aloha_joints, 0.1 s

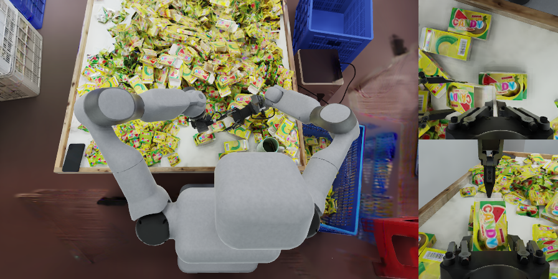R joints -154 -57 79 69 71 30 -58, 440 -9 66, -30 82 -49, 94 34 -1, 55. L joints 114 70 -64 -108 -22 -9 36, 412 69 103, 3 -13 -99, -34 93 -13, 5. Camera 5 52 1214, 30 0 -95, -1 -100 0
[1.995, 1.223, -1.123, -1.885, -0.382, -0.165, 0.632, 0.06, -2.687, -0.986, 1.385, 1.211, 1.240, 0.521, -1.010, 0.63]

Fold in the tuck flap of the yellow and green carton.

[2.011, 1.217, -1.130, -1.884, -0.371, -0.156, 0.629, 0.02, -2.686, -0.988, 1.385, 1.214, 1.240, 0.523, -1.011, 0.17]
